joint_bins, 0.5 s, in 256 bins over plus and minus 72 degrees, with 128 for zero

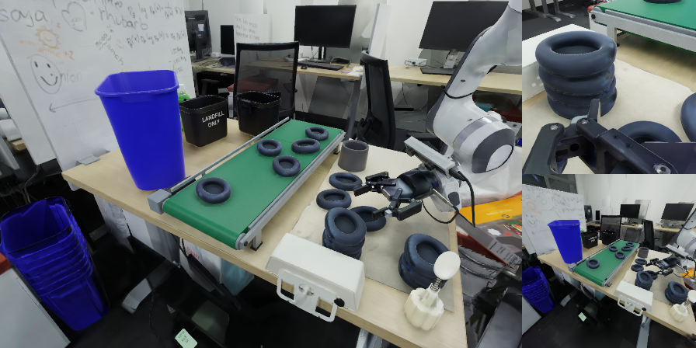R joints -7 37 -20 -131 87 96 13, 476 2 66, 36 88 -31, 92 -38 0, 89. Camera 180 481 465, 72 -45 -53, -53 -85 0

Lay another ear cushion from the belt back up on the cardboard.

131 116 126 126 124 134 144 255
